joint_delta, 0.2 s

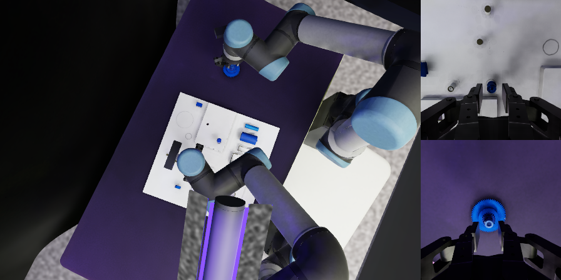R joints -194 -83 126 -134 -91 36, 456 -234 82, 0 -1 -100, -77 -64 1, 25. L joints -212 -79 130 -141 -90 -37, 433 135 47, 1 0 -100, 7 -100 0, 26. Camera 373 134 1343, 3 -7 -100, -91 -42 0

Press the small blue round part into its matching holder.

R500500500500500500501 L500505503494500500501
